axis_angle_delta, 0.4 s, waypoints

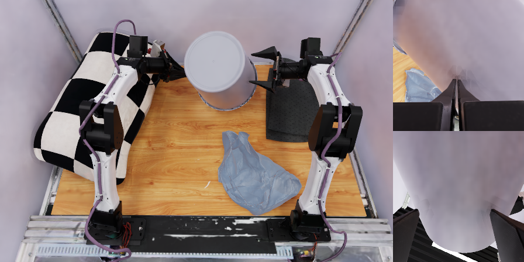R 484 -168 262, 27 90 -33, -88 10 -46, 87. L 508 67 217, 33 -86 -39, 16 -36 92, 0. Camera -168 5 962, 50 3 -87, 1 -100 -3

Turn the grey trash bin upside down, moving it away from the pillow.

right position: 0.4 2.5 -4.6; rotation: 0.00 1.00 0.05 26.6
left position: -1.1 -3.5 -0.6; rotation: -0.61 0.58 -0.54 6.5
